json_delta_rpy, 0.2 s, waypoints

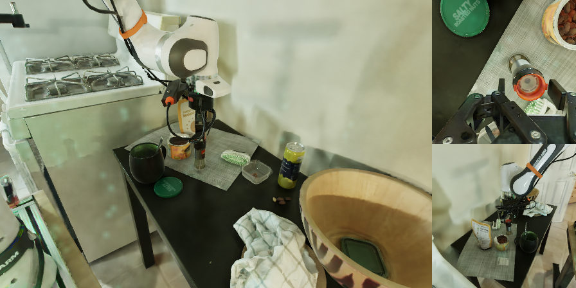R 525 65 120, 0 2 -100, 69 72 1, 60. Camera 102 -418 505, 61 59 -53, 72 -70 4

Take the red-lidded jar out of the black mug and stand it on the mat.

{"arm": {"position": {"x": 5.3, "y": 1.7, "z": 3.8}, "rotation": {"roll": -0.3, "pitch": -0.3, "yaw": 0.4}, "grip": 0.75}}
